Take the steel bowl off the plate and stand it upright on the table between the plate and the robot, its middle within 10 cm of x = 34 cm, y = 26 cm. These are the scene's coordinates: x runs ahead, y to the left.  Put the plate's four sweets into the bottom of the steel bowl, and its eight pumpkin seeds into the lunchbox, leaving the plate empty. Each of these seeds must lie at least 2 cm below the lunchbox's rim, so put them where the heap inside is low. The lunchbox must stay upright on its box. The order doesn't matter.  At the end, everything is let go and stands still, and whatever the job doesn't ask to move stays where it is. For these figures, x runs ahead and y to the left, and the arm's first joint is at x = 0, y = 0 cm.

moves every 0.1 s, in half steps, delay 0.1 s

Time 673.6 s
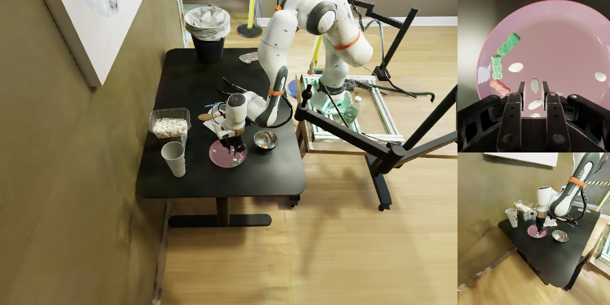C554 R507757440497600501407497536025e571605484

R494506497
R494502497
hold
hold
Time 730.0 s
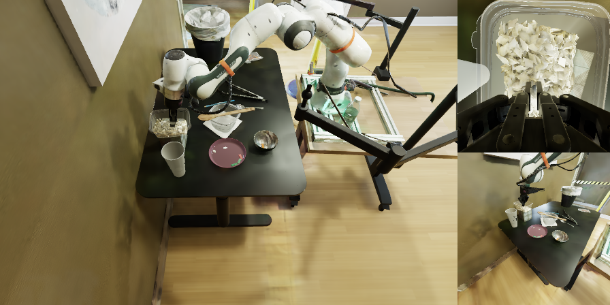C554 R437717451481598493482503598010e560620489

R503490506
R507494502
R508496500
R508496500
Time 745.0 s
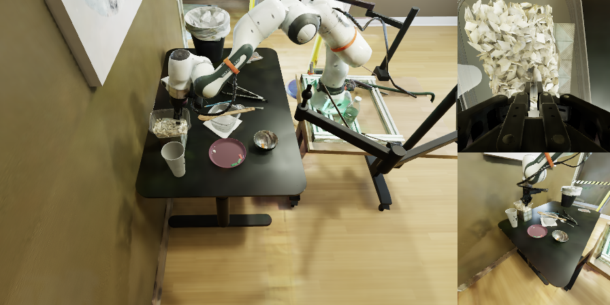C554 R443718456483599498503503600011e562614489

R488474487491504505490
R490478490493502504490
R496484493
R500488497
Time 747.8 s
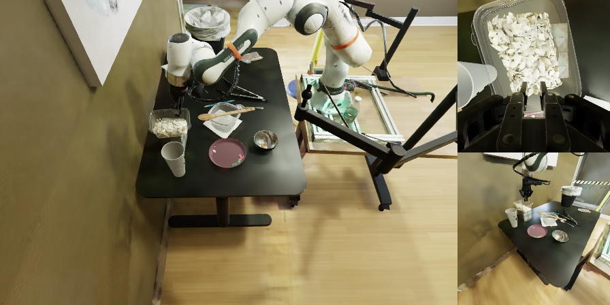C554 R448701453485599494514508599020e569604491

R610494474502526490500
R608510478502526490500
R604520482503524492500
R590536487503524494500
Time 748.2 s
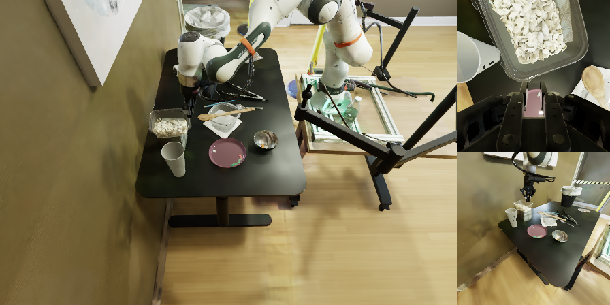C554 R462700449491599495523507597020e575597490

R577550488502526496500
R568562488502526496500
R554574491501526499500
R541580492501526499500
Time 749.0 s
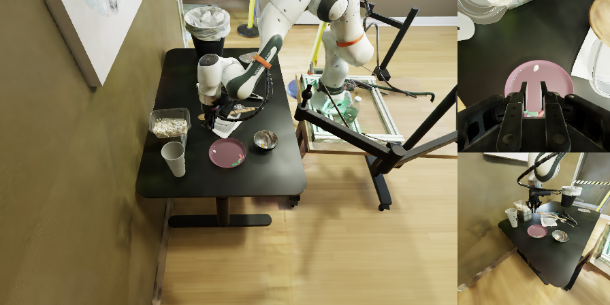C554 R482719445498600497540504592020e579594487

R503590489501524499500
R497574491503518500500
R495580491503520500500
R492584491503522500500
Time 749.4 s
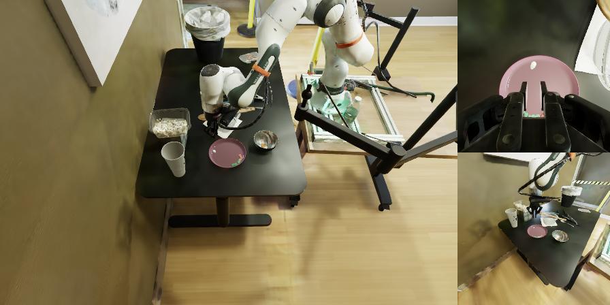C554 R486729445501600497547502588020e577598485

R492590491503522500500
R488574492503518500500
R483570491503518500500
R478564491503518500500
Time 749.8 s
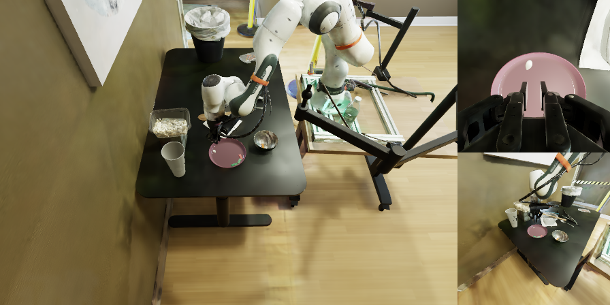C554 R489740445503600498553500585020e573603482

R475558491504518502500
R472556491504516502500
R471548489503514503500
R469542490503512503500
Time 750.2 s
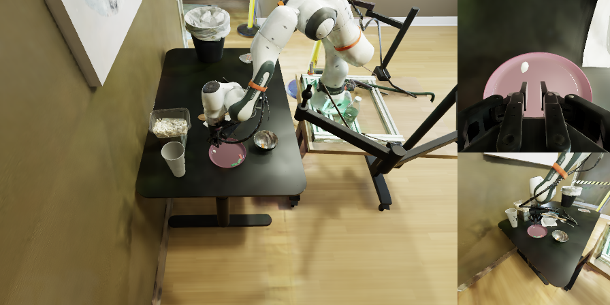C554 R490747445506600498558498582020e571607481

R469536490503510503500
R471534492504510504500
R471534492504510504500
R472534493504510504500
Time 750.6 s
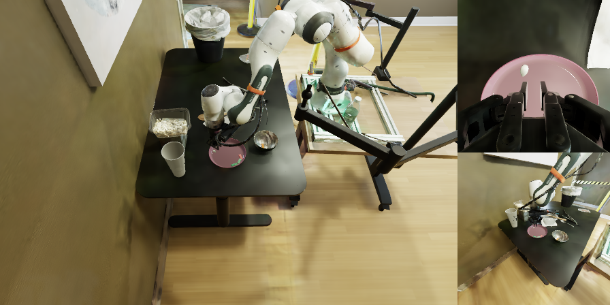C554 R490751445506600498559498580020e569609480

R472534493504508504500
R471528492503508506500
R472522491503508506500
R472516491503506506500
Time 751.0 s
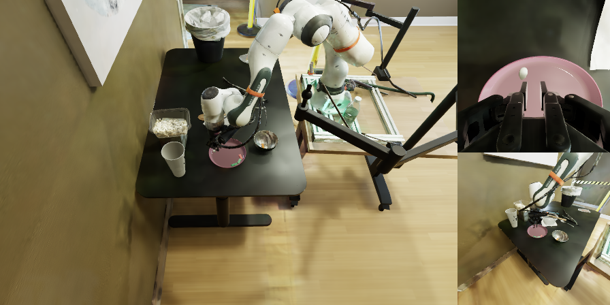C554 R490753445507600498560497580020e568611480

R473512492503506506500
R473512492503506506500
R473512492501506504500
R478512494503506503500
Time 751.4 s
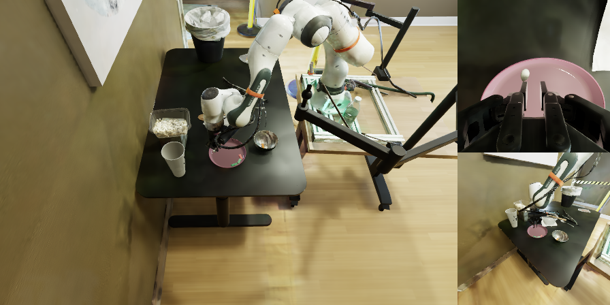C554 R488754444506600498561498579020e568612479

R485512495
R490508498
R497504500
hold
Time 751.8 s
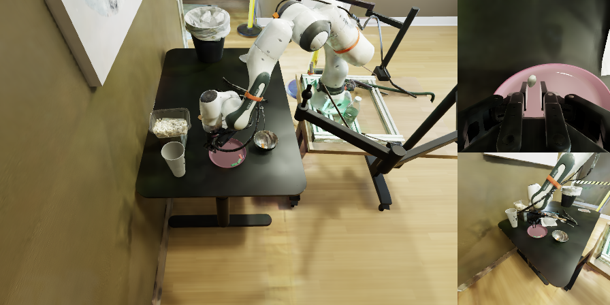C554 R486756443504600499563498578020e568614477

R503496503
R504494502
R504496502
R504496502
R504496502
R506496503
R504496502
R504496502
R504496502
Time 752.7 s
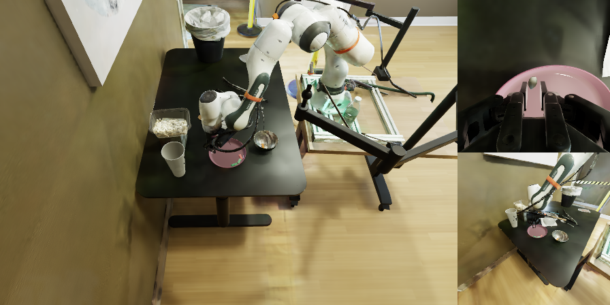C554 R486756444504600499563498578020e567615477

R504494502
R503494500
R503496500
R503498500
R500504500
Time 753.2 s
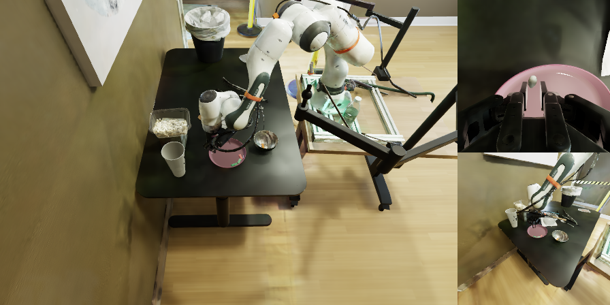C554 R486755444505600499563498578020e568615477

R499510499
R499514499
R499518499
R499520499
R500522500
R499522499
R499520499
R496518498
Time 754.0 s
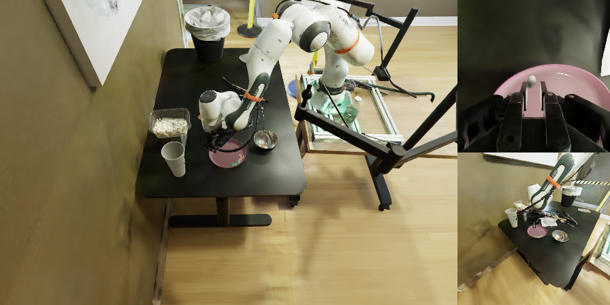C554 R486756444505600500563497578020e567615477

R496516498
R496516498
R496516498
R494514497
R493512496
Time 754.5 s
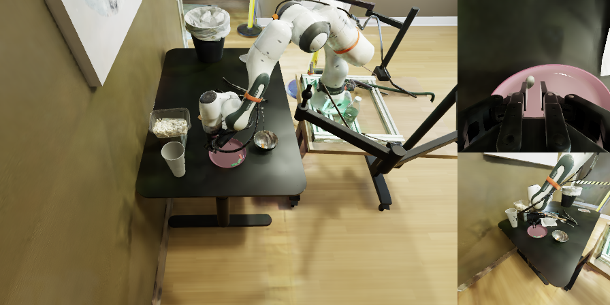C554 R487757444506600500563497577020e567615477

R490508495
R492506494
R493506496
R494506497
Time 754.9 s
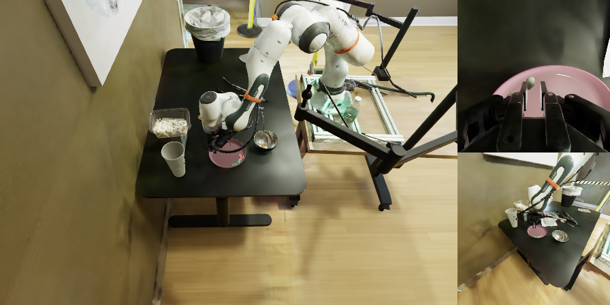C554 R486757444505600499563497577020e567616477

hold
hold
hold
R501502501500498500479
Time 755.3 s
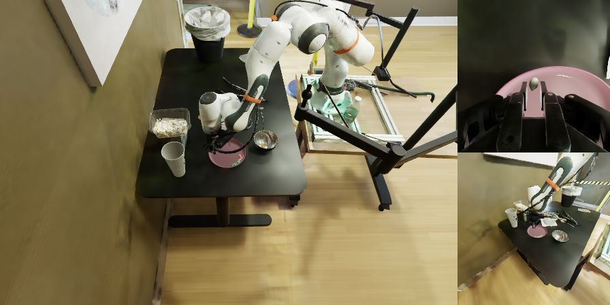C554 R485758443505600499563498577020e567616477

R503504503500498500479
R503504503500498500483
R504504504500498500489
R504504504500498500489
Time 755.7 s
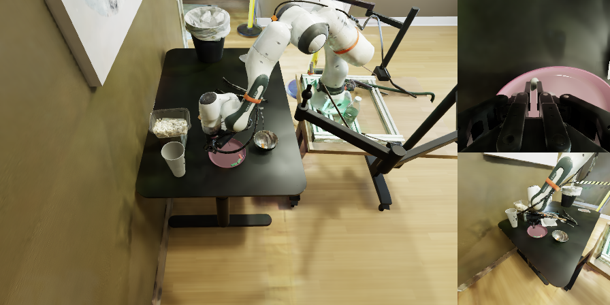C554 R485758443504600499563498578011e567616477

R504504504500498500489
R504504504
R504502504
R504502504
R504502504
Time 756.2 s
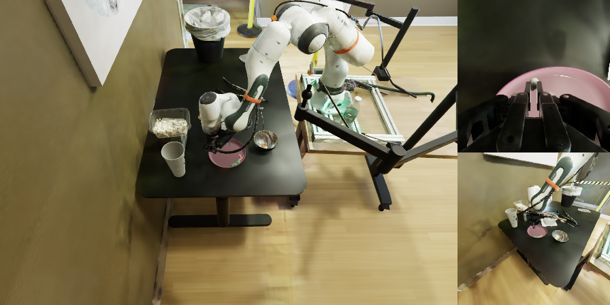C554 R485758443504600499562498578011e567616477

R504502504
R504502504
R504502504
R504502504
R504502504
R504490504
R504478504
R504446504
R504414504
R497374506
R495342510501502501490
R489322518501502504490
R499358520
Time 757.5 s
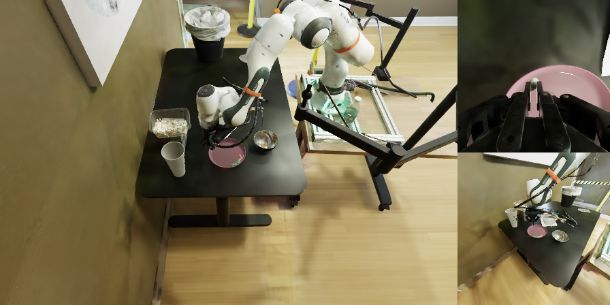C554 R481746442502600497563501578011e569611479

R498360524503502503490
R493362525504502504490
R482350528504502507490
R469340529504502507490
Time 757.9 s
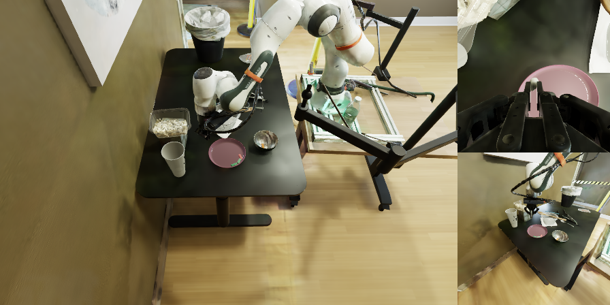C554 R476726444497600495564505577011e574602483

R459334530504504507490
R435350533503504509490
R414370537503504509490
R407410538503504506490
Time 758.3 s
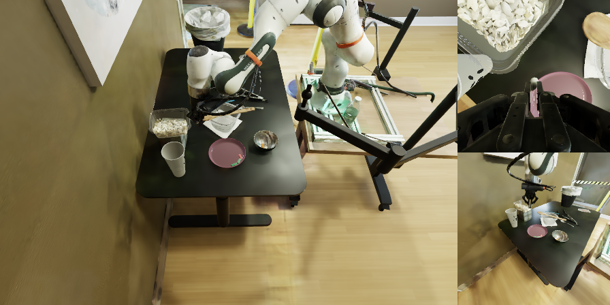C554 R468708446492600494564510576011e577597486

R404444538504502504490
R403468531504502504490
R429484517
R430502510503502503490
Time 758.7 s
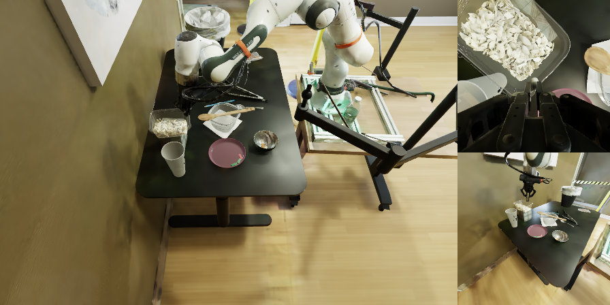C554 R454701452488599494565513575011e573600488

R429514506503502503490
R426518506501502504490
R439510505
R452512498
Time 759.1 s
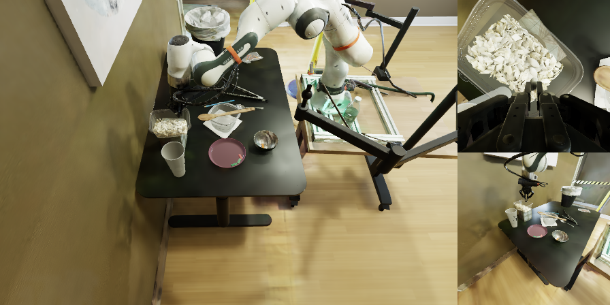C554 R444707455485599495565514574011e566609487

R466512493500500503490
R473510489
R478506488498500504490
R481500488
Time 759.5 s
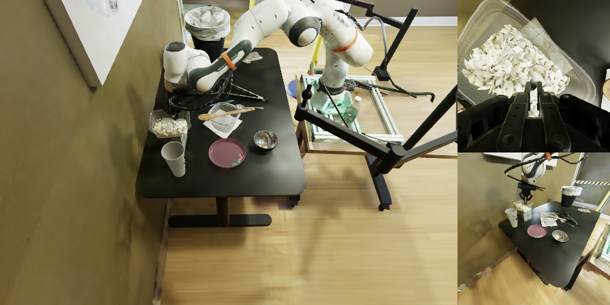C554 R441712456484599496565514574011e563615487

R485490490
R488488490
R488486490497500503490
R488488490
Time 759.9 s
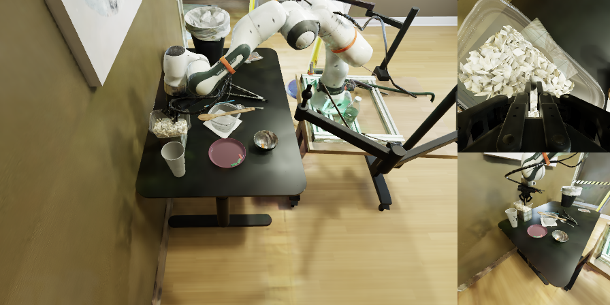C554 R439715456483599495565514574011e562617487

R489492488498500504490
R489492488
R492486488
R493480490
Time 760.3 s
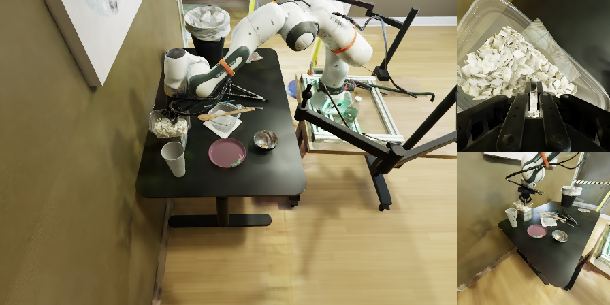C554 R439718456482598495565515574011e561618487

R493474490
R493472490
R495472488
R495472488
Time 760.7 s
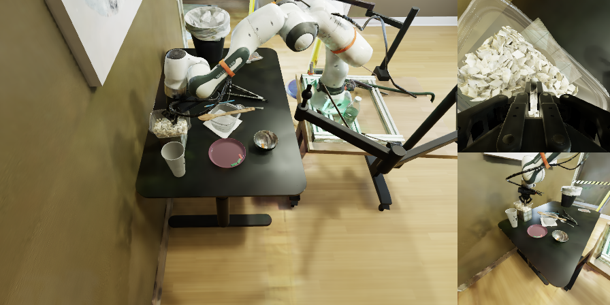C554 R438718456482598495565516574011e561619486

R497476491
R502482493
R506490497
R510494499
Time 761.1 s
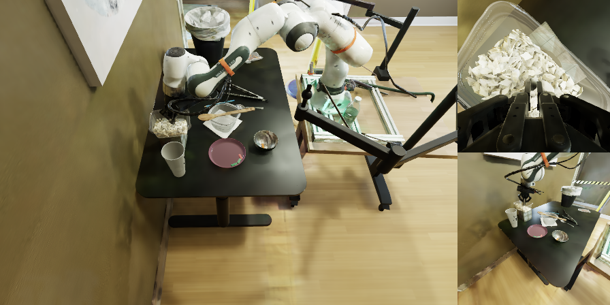C554 R437715455480598494565517574011e561619486

R508496500
R508498500
R506498500
R504498502
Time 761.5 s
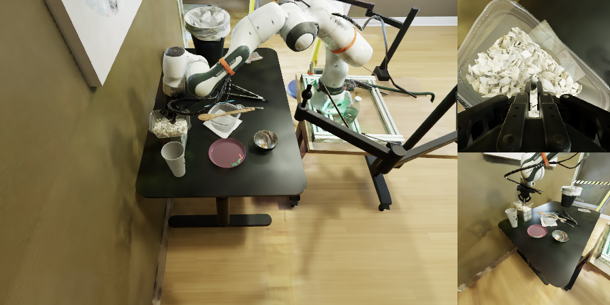C554 R437715454481598494565517574011e561618486

R503500503
R503500503
R503500503
R503500503
R503500503
R503502503
R503502503
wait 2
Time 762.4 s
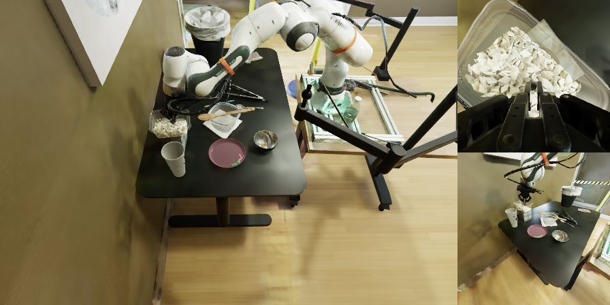C554 R438715454482598495565516574011e562618486

hold
hold
hold
hold
R497500500499500501514
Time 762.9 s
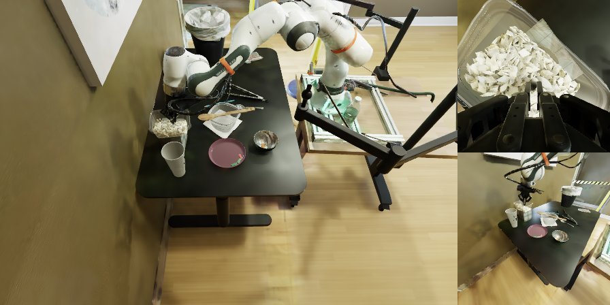C554 R438715455482598495565516574011e562618486

R497498500499500501514
R504474502500502500514
R508450503500502500505
R534422498500502497500
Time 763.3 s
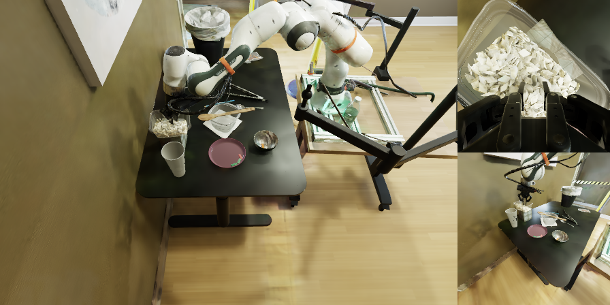C554 R438714455481598495565516574025e562616486

R561404498502502493500
R587420490503502492500
R604444488503500492500
R614470487504500493500
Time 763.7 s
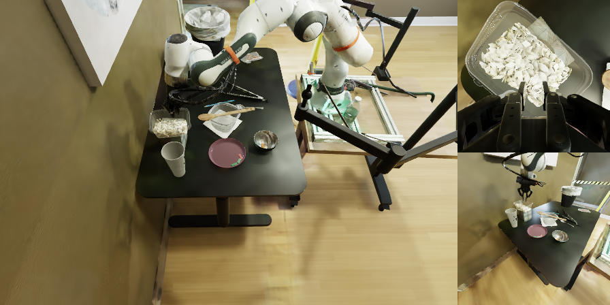C554 R444701453482598494566516573025e568608487

R591490495506500495500
R586504496506500497500
R584514493
R589520490506500500500
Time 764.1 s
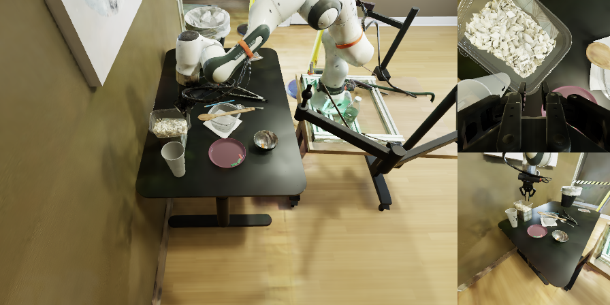C554 R459700449487599495568513573025e577597486

R572514493
R573518490506500500500
R573524490
R577532488504500499500
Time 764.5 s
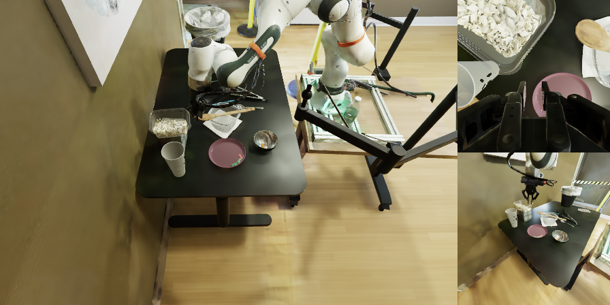C554 R470703447488599496568511572025e582593486

R560528491
R558532489
R557538488
R563546485504498502500
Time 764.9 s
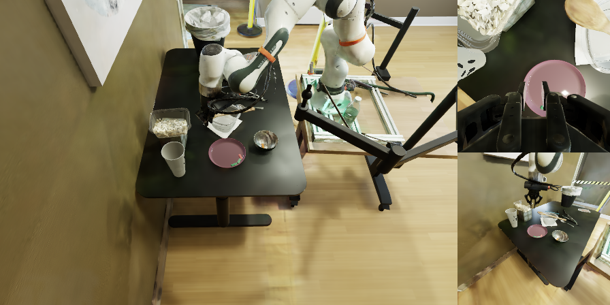C554 R480709445491599496569509572025e586590486

R551538488
R551538485
R553540483504498502500
R560546479
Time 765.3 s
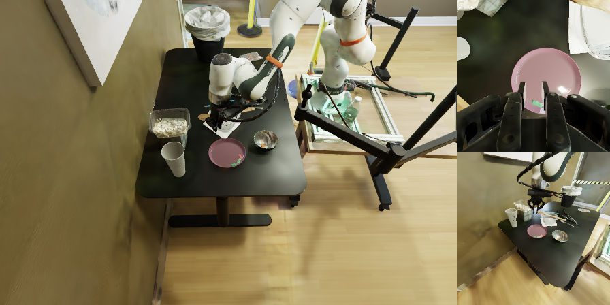C554 R491717443492600498569507572025e588589484

R547536480
R549538479501498501500
R552540479
R557546476503498500500
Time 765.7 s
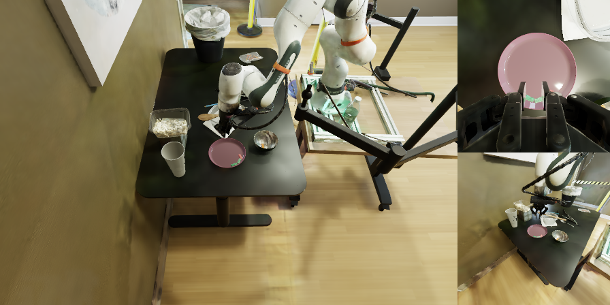C554 R501725441493600499570506571025e589588483

R546538479
R540546479
R536556477501498501500
R538570479
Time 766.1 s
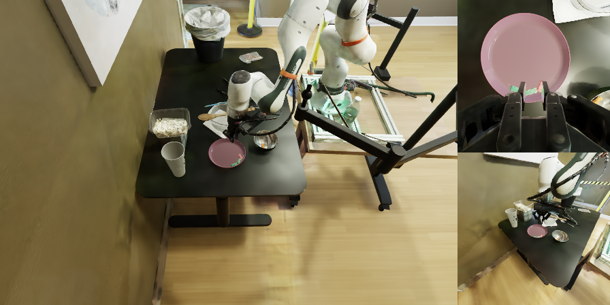C554 R510731440495600500570504571025e590589481

R525564480
R515568481501498501500
R505564482
R498562480500498500500
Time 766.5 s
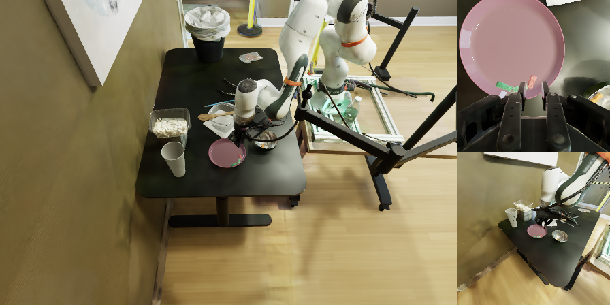C554 R515739439495600501570503571025e589591478

R495558480
R492548480
R488542478
R484536477499500501500
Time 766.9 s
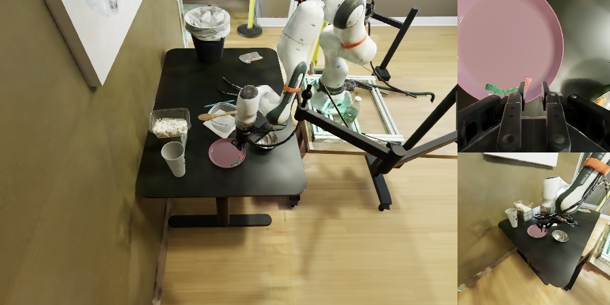C554 R518746440496600502570502571025e587594476

R481532477
R480532475
R480532475
R480534472
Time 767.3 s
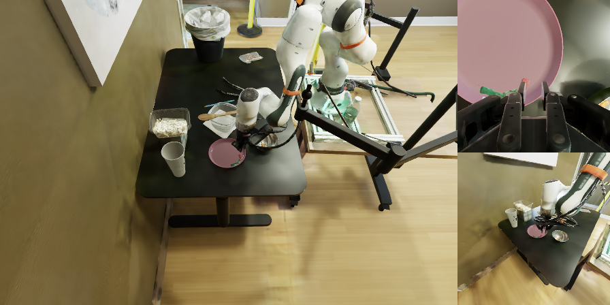C554 R518749440496600502571501571025e586596474

R480530472
R480524472
R478518474
R478514474
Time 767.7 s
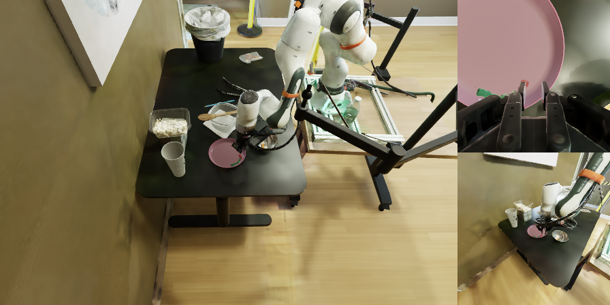C554 R518751440496600502571501571025e585597474

R478514474
R480514475
R482514478
R488512487
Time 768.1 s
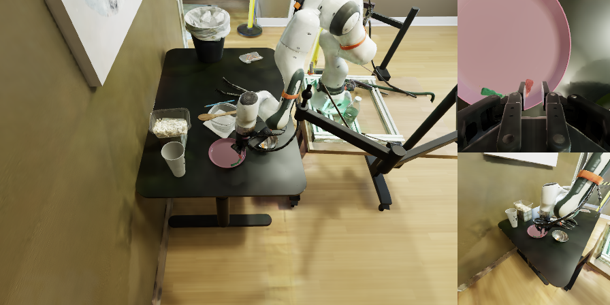C554 R517752438496600502570502571025e584599473

R492508494
R494502500
R499498501
R501494501
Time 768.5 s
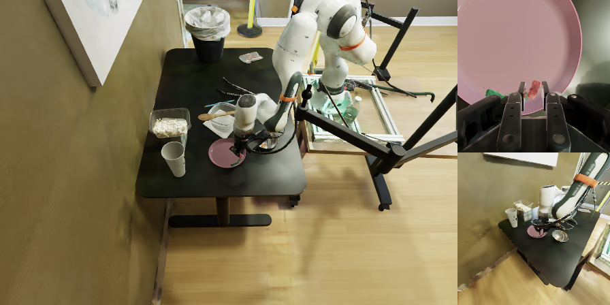C554 R515754437495600501570502571025e582600472

R504494502
R504494502
R504494502
R503494503
R503494503
R503494503
R503494503
R501500501
R500506500
R501510501
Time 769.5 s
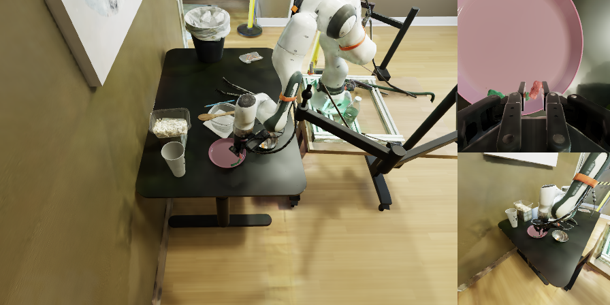C554 R515753437495600501570503571025e582600472

R501514501
R501518501
R501522501
R501524501
R501526501
R499522501
R497520500
R497516500
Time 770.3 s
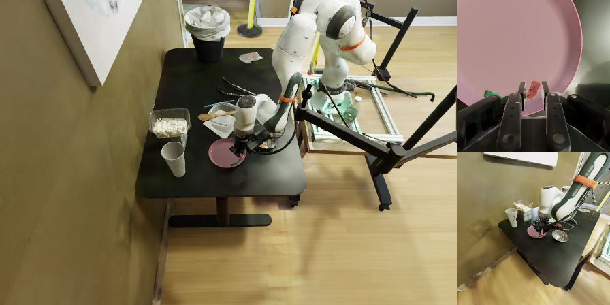C554 R516755437496600501570502571025e582601472

R497516500
R497514500
R497514500
R496510498
R496506498
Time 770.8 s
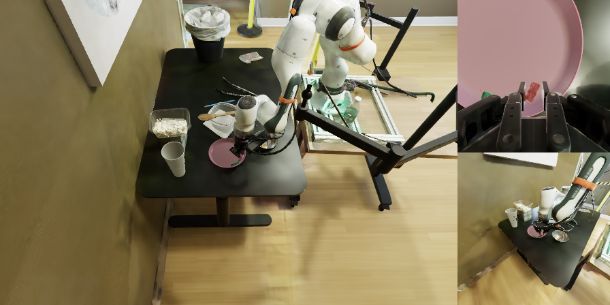C554 R516756437496600501570502571025e581602472

R494502497
R494498497
R497498497
hold
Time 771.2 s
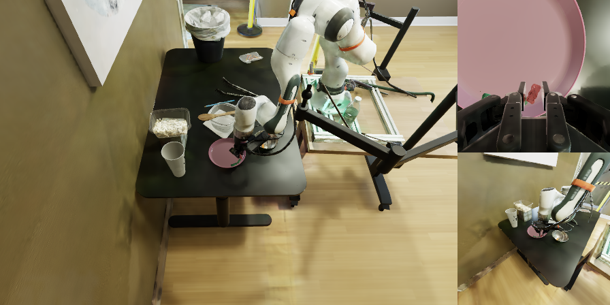C554 R515757437495600501570503571025e581602471

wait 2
R504504502
R506508500
R506506500500500497475
R503506500501500499475
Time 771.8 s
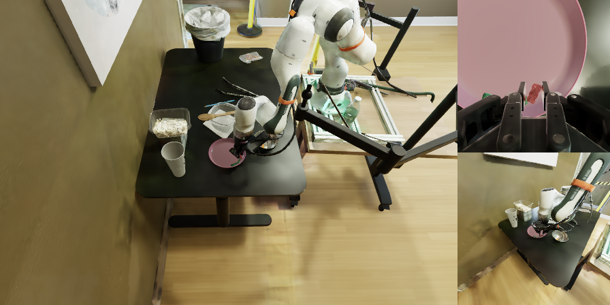C554 R516757437496600501570503571023e581603471

R500502500501500499478
R501502501501500499486
R503502503501500499491
R503502503501500499491
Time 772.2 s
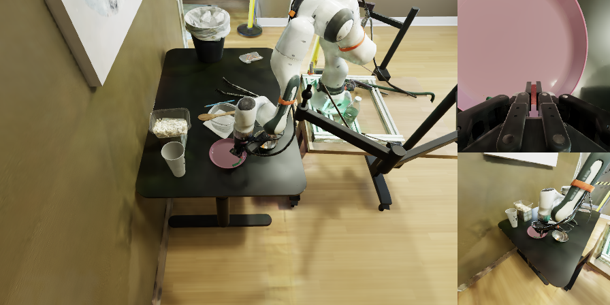C554 R516757436496600501570503571009e581603471

R503502503501500499491
R503502503
R503502503
hold
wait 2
